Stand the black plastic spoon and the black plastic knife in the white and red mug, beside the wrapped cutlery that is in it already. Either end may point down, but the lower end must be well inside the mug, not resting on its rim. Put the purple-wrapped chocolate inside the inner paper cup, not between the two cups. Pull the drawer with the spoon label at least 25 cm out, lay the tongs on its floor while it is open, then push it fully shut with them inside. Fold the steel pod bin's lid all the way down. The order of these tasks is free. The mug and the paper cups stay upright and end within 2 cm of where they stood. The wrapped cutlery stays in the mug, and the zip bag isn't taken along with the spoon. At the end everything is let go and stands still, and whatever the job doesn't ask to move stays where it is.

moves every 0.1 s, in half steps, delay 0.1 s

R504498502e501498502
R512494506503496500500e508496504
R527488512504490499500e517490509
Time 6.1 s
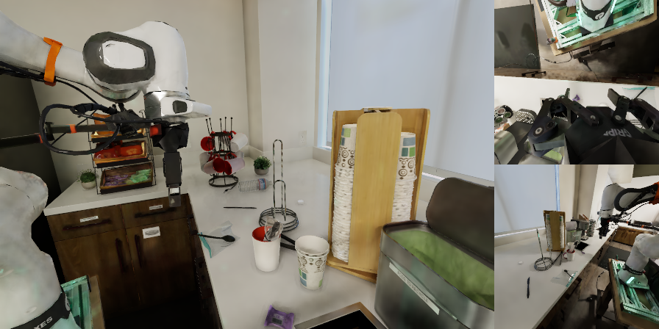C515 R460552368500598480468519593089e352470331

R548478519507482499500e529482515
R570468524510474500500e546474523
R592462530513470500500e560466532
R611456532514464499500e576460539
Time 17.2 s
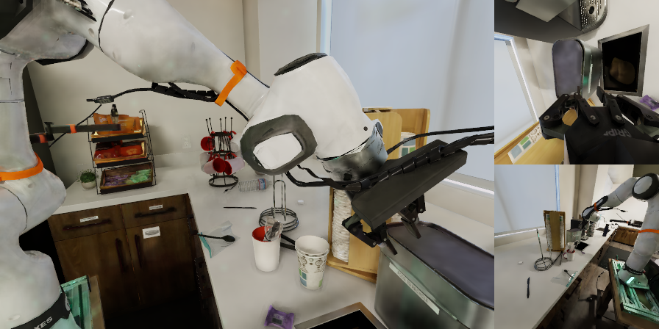C515 R565564346553584509417554487044e424467347

R424556516506464528500
R421556519509464528500
R420554521509462528500
R423552525511462527500
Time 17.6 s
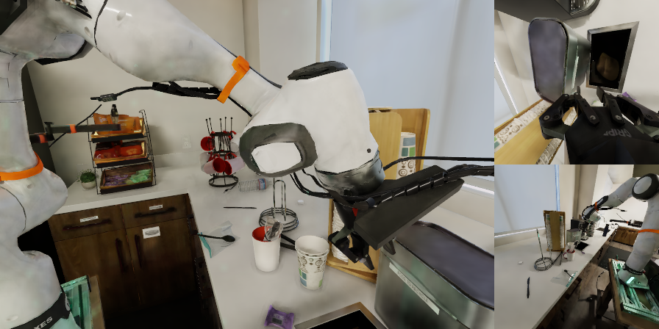C515 R555573347538591518413541473044e424467346

R425552528511462527500
R431552528511462527500
R436554529512460529500
R442552530512460529500
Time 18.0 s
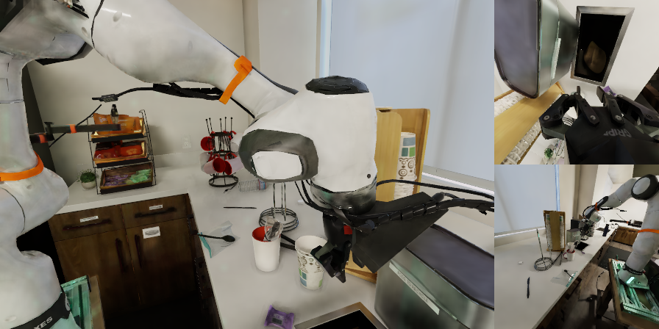C515 R543581350519595526414529457044e425468345

R447552526512460529500
R448554525511458530505
R450554524508458529505
R454554523508458529507
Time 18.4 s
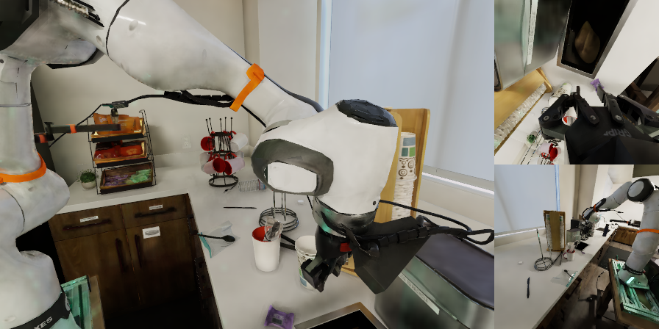C515 R534589354498595532420518442048e430470344

R456552524509458531500
R458552525511458530508
R460550524512458531500
R475536517510468523500
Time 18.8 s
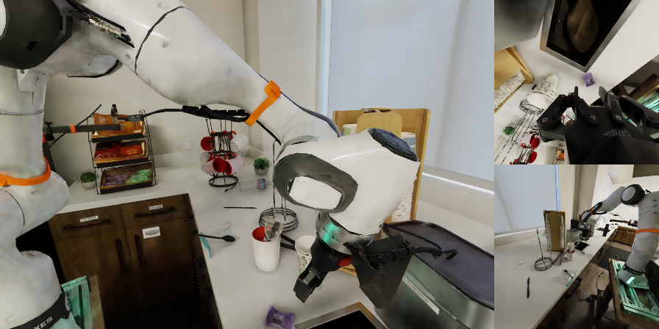C515 R526598358477592532432508427056e438475344

R479532516509470521500e549544475
R481526515508472519500e545542473
R481524515509474518500
R489516511508480514500
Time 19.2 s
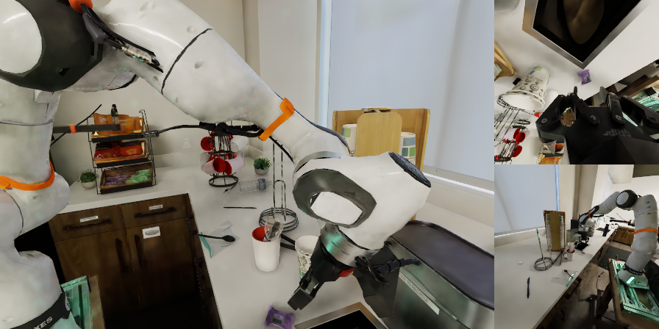C515 R522604360462588529442502418057e445481342

R490514510507482512508
R489510511507484512508
R489508511509484511505e523528474
R490508513509484511500e521528471
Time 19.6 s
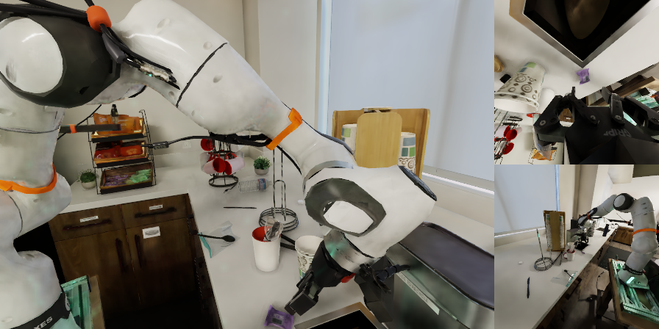C515 R520607361454585527449500414066e449485341

R489508511509486511500
R490510510507486512500
R490508510506488511500
R496502511505492506500e512520480
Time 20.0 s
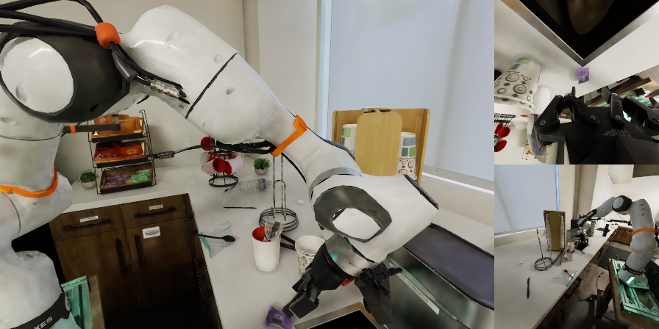C515 R518609361449582525454499411066e452489338

R497498510505494504500e507512479
R498492507505496504500
R496490505
R496492505
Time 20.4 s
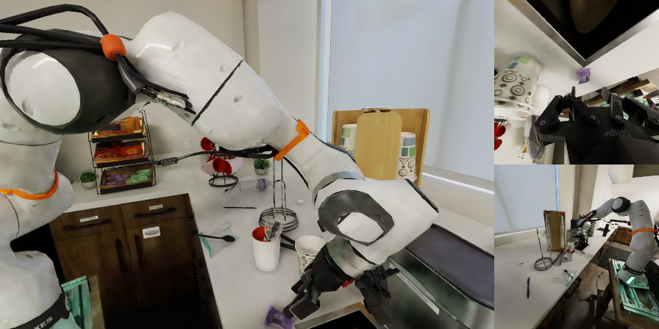C515 R518610362447581524457499410066e453491337

R496494505
R498498504
hold
hold
